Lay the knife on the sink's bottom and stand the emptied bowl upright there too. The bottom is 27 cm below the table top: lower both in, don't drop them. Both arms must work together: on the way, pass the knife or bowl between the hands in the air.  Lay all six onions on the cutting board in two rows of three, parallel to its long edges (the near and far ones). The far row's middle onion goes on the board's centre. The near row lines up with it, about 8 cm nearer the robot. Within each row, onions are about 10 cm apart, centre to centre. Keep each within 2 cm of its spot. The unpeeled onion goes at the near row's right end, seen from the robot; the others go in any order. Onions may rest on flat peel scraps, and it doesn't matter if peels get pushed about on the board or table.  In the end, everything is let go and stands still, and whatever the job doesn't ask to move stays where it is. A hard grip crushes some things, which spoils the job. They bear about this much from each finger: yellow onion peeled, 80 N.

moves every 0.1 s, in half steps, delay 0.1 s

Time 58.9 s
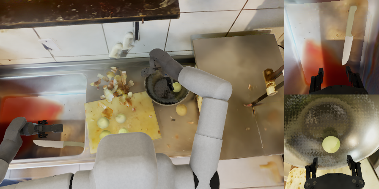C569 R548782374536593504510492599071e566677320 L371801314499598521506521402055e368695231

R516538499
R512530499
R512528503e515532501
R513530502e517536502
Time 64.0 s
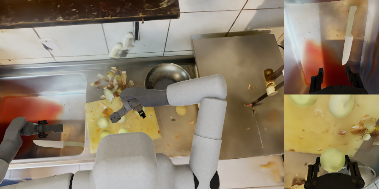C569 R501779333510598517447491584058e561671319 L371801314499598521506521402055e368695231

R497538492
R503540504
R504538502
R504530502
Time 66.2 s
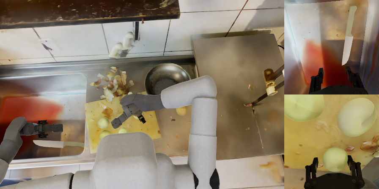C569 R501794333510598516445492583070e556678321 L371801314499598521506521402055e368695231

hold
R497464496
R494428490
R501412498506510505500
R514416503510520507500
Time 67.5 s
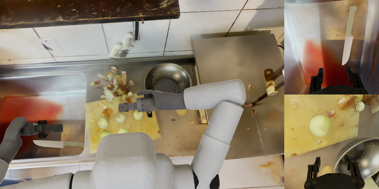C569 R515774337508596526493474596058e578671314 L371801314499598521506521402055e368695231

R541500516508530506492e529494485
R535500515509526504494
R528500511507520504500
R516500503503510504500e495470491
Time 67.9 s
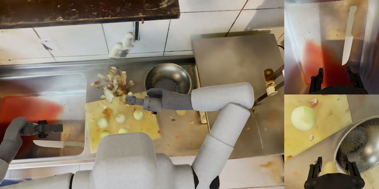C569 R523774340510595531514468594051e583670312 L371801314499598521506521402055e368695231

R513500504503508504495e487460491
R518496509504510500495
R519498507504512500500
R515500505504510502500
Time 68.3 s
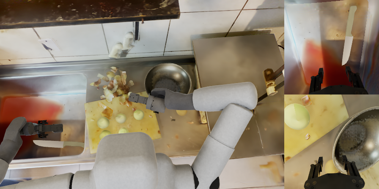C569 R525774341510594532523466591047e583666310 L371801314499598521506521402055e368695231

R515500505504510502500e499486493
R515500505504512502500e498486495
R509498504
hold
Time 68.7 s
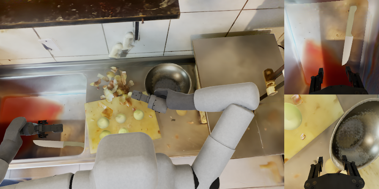C569 R528774342511593534530464589047e583664309 L371801314499598521506521402055e368695231

hold
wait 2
R504520506
R505538512
R508546511
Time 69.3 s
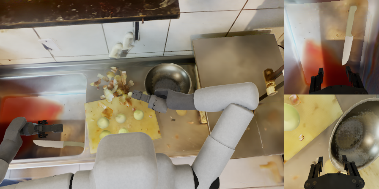C569 R528776344511593534530464588047e583665310 L371801314499598521506521402055e368695231

R506540510
R505534507e506532510
R502528505e507530508
R500522504
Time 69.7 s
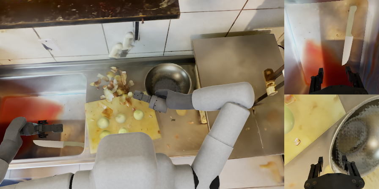C569 R530784346512593534530464588047e582671312 L371801314499598521506521402055e368695231

R502516505
R500514504
R501514503
R501516503
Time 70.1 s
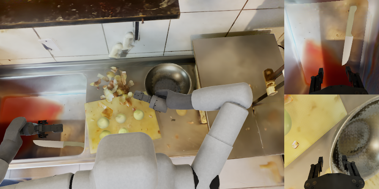C569 R530787347512593534530464588047e583674313 L371801314499598521506521402055e368695231

R503514504e506518501
R502508501e509514500
hold
hold
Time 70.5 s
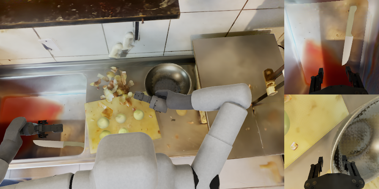C569 R530789347512593534530464588047e583676314 L371801314499598521506521402055e368695231

hold
hold
R499500502499500502460
R499500502499500502460
R500500500500500500466
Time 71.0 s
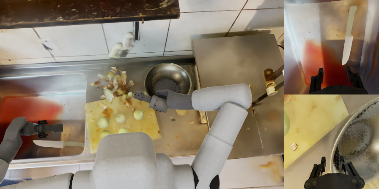C569 R530789347511594533530465589025e583676314 L371801314499598521506521402055e368695231

R498500499500500500485
hold
hold
hold
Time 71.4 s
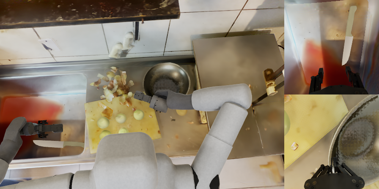C569 R530789347511594533531465589003e584676313 L371801314499598521506521402055e368695231

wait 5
R497474496 L522488511503510499500
R495448493500498500497 L543474521503520499500
R486438488500488500497 L556464527504524497500
R480442481500482500497 L557464530505524498500
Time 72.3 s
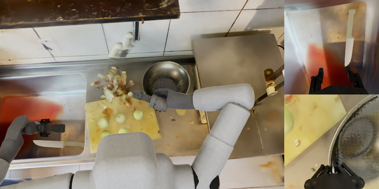C569 R528781346510594533527465590003e585672312 L378798316502598521495522402055e368695232

R477456475500478500497 L555464529505524498500
R477468475499474502497 L556464527504524497500
R477480478497472501497e493462488 L556464527503524499500
R479484483498472499497e486460488 L555464529504526500500
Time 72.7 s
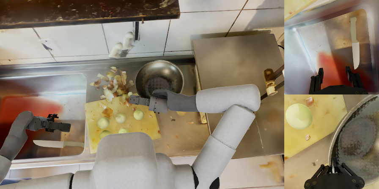C569 R524775341504594533512466593003e586667309 L388792320506597523481523405055e368695233

R485488490499470497497 L555464529505526498500
R484494492498472499497 L556464527504524497500
R485496495498474499497 L556464527504524497500
R484496497498472499497 L556462527505524498500
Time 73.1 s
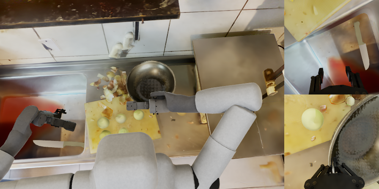C569 R518772339496595532489468594003e583660307 L400784326512597523463526411055e368696238

R485496499498472499497 L554462526504524500500
R484498501498474499497e504502500 L556464527503524499500
R484500505498474499497e510512503 L557464528504524497500
R479500506497474501497 L555464529505524498500
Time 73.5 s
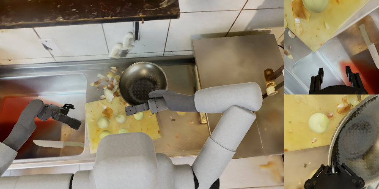C569 R514772339490595529468469590003e582658307 L412777331517596522448528419055e368697245

R478500509497472501497 L555462529505526498500
R479500512498470499497e500510504 L557460528504526497500
R487500509500480500497e513522506 L539472521503518499500
R480500508496482503497 L540472524504518500500
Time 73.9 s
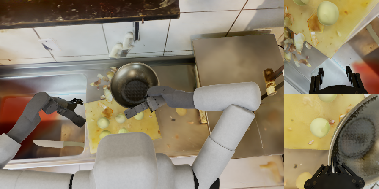C569 R510771341484595526451469581003e581659307 L422771336522595521436530429055e368697253

R474500512497474501497 L549466526503522499500
R482500514500480500497 L542470523504518497500
R485502513498482499497e505524512 L539472521505518498496e506506532
R480502513498478499497e506530514 L541472520503520499500
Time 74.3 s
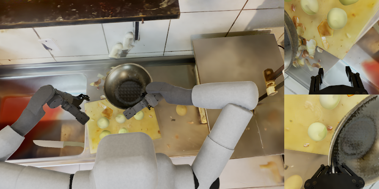C569 R506771343480595522439470573003e580660309 L430766340525595520428532438054e369697259

R474500512496482503497 L541474520503518499500
R488500507497490501497 L521484512503508499500
R490500506500492500497 L517486511503508499500
R488502505500490500497e503520508 L519486511500510500500
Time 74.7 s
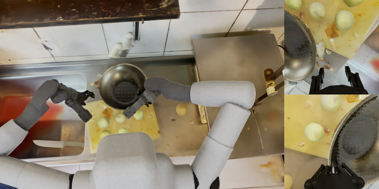C569 R502771345477596519430471566003e579663311 L436762342528594518422533447052e371697265

R488502507497490501497e505524509 L521484512501508498500
R487502505496492503497 L517486511503506499500
R491500505499494502497 L513488509502506501500e505480513
R492502503500494500497 L512490508502506501500e505476513
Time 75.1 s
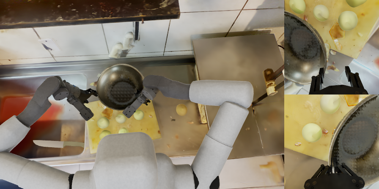C569 R500771347476596516426471560003e579666312 L440759344529594517420534451052e372697268

R494502504500494500497 L508492506502506501500
R494500504498494499497e502514505 L511492505
R494500504e504516506 L511494505501504498500
R493502501 L505496504
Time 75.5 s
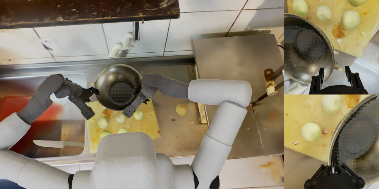C569 R498771347476596515423472557003e578667313 L442758345530594517418534455052e373694270

Le501490503
hold
hold
hold
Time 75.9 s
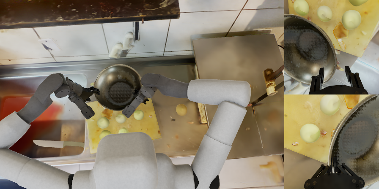C569 R498771347476596515423472557003e578668313 L443757346530594517418535455052e373693271

hold
L506518501
L510536503497500501500
L511546501
L509540504
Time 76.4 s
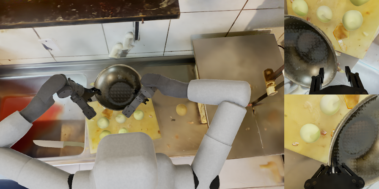C569 R498771347476596515423472557003e578668313 L444761346530594517417535456052e374694272

L505532503
L505526503
L504520502
L504518502e504490506
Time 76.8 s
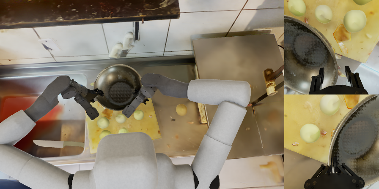C569 R498771347476596515423472557003e578668313 L446767347530594516417534455052e375695275

L502518501e504488506
L501514503
L501514503
L501510503
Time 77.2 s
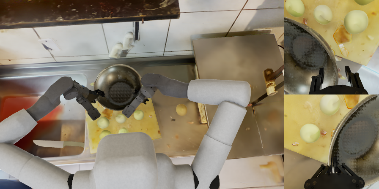C569 R498771347476596515423472557003e578668313 L447770347530594516417534455052e375694276

L500508500
hold
L497502501500500500460
L497502501500500500460
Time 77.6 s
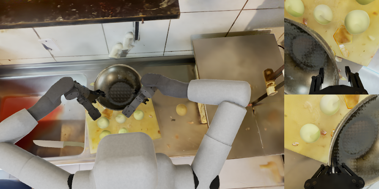C569 R498771347476596515423472557003e578668313 L447771348530594516417534455045e376694276

L498502499500500500462
L498502499500500500480
L498502499500500500495
hold
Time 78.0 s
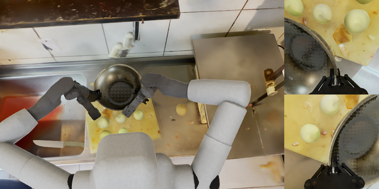C569 R498771347475596515423472557003e579668313 L447771348530594516417534455004e376694276

hold
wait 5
R502500501500498500540
R502500501500498500540
R503500499500500500540 L504496502
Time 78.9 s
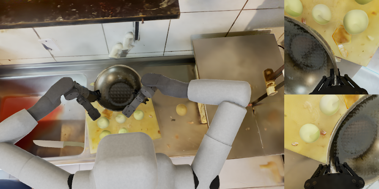C569 R498771348475596515423471557021e579668313 L447772347530594516417534455004e376694276

R502502496500500500531 L503494504
R502502496500500500518 L503496504
R501502498500500500508 L503496504
L503496504
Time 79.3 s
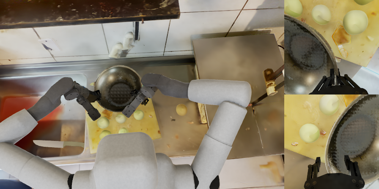C569 R498771348475596515423471557059e579668313 L447772347530594515417534455004e376694276

L503496504
hold
R506478496
R512454493
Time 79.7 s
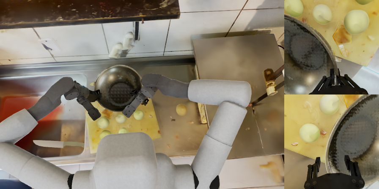C569 R498770347475596515423471557060e579667312 L447772347530594516417534455004e375694276

R512436493 L473500487500488500498
R512430493 L447498476500478500498
R512444495500498500500 L434500467499472502498
R511460496500496500500 L434502466499472502498
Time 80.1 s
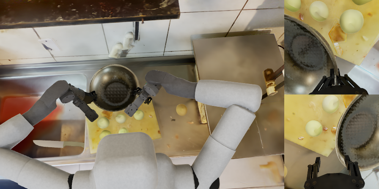C569 R502758346476596515423472557060e584663308 L439771344528594520424534445004e372695267

R516480495498490495500e513500491 L434504466500474500498
R520490496497486492500e509502495 L434504467500472500498
R519500498497484492500 L434502466498470499498
R521504499497484492500 L434502466497470501498
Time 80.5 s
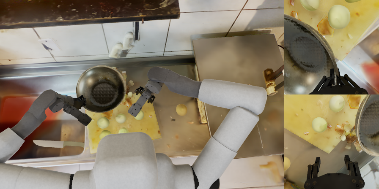C569 R506756345479597511417476551060e586662306 L427771339524594525435535432004e369695255

R523508498497486492500 L435502468499468502498
R522510500498484490500 L435502468500468500498
R522512500498484490500 L433502469500468500498
R521512499498484490500 L432502471498468499497
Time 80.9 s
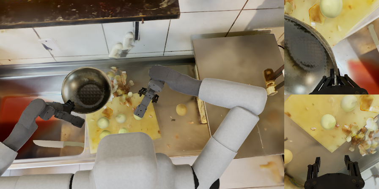C569 R510757344484598507410482541060e586662306 L413771333517594530453535419004e368696241

R521512497496484489500 L433502474497468501498
R521512497495486491500 L432502475499466502498
R523512498497486492505 L433500478500464500498
R523512498498484490505 L430500479500464500498
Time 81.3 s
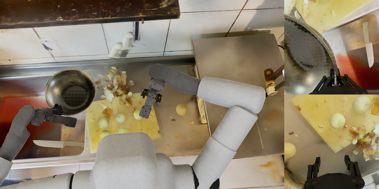C569 R515760344490599504405489531060e585662307 L399771328509594533474534409004e369697231

R521512497496484489500 L428500483500464500498
R521512497496484489500 L427500484500462500498
R523512498496484489500 L428506487500462500498e504484482
R523512498495484491500 L429512490500464500498e503482490
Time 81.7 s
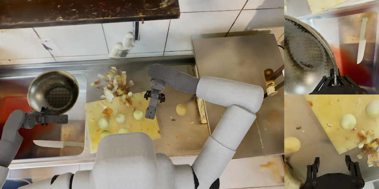C569 R519762343497600501402497519063e583662308 L386771325501594534500534406004e370697224

R521512497497484492500 L427526489498466504498
R521512497498486490500 L433536492499466502498
R522512495496484489500 L444548492498470499498
R522514495496484489500 L450556493497472501498
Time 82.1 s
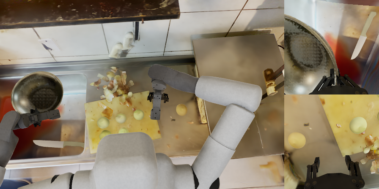C569 R525764343504600499400504506063e582662309 L370777324491593534526535410004e370695225

R523512498496484489500 L458564495497476501498
R523512498496484489500 L464568496496482500498
R523512498498484490500 L470570494496484500498
R522512495497484492500 L471572495497486501498
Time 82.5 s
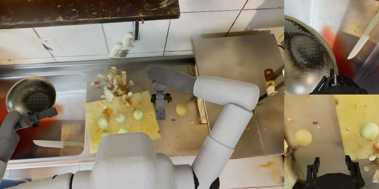C569 R529767343511599498401511495063e581663309 L364787325486594532538535414004e369696230

R521512494495484491505 L478574494497490501498
R521512494496484489505 L482576491497492501498
R521512497496484489500 L487576491497494501498
R521512497496484489500 L489578490496494500498
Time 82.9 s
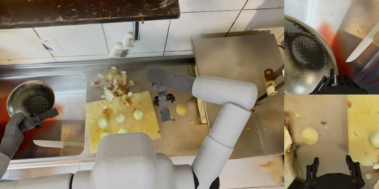C569 R533769342518598497403517483067e580663310 L360801325484593532545536418004e368697237

R523512498498484490500 L493578492
R521512497497484492500 L493576492497498501498
R521514494495484491500 L495576493497496501498
R522514495496484489500 L494578490
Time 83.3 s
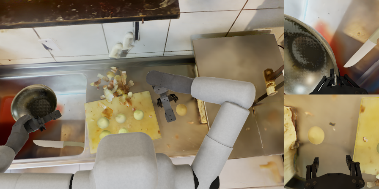C569 R539771342526597498408524470067e579664311 L359818326483594531548535420004e368700248

R522512495496484489500 L494578490
R523512494495484491500 L492578489496498503498e511542537
R522512495495484491500 L494576490e513546533
R521512494495484491500 L495576491498496499498
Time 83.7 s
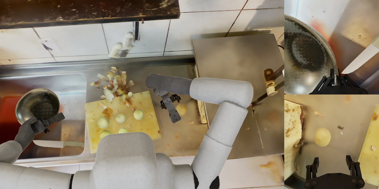C569 R543773342532595500413529461067e578665312 L358831326482594530549535420004e370706257

R518512495497486492500 L495568493
R512508495498492495500 L492544494
R509506495498492495505 L495536493499498502498
R510506498498490495505 L495538493
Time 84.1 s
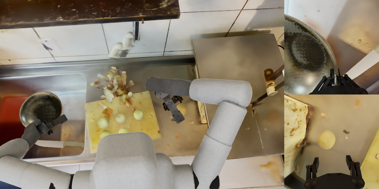C569 R546775341536593501418533453068e578667313 L358842326482594529551535421004e372713262

R511506496498492495500 L496536494
R509506495497494496500 L495528496
R506504496497494496500 L494522495
R504504497 L495520496
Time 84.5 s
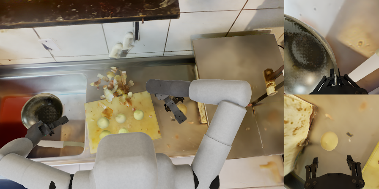C569 R548776341539592502421534449070e578667313 L358848326482594529551535421004e374717265

R503504499499496497500 L495518497499498502498
R505504498 L495516497
R505504498499496497500 L497516496
R504502497 L495514496
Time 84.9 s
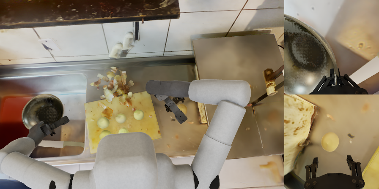C569 R549777341540591503423535447070e578668313 L358852326481594529552535422004e376720267

L497508496
L495502497
L495502497
L497502496
